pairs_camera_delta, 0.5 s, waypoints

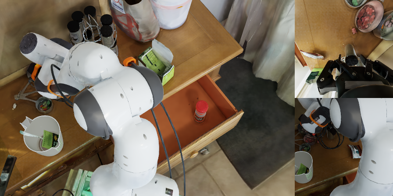R -278 -106 1499, 24 17 96, -71 -64 29, 76. Camera 1384, 0 -42 -91

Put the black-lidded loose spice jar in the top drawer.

rotation rx=-0.1 ry=-0.2 rz=-0.3 grip=-54
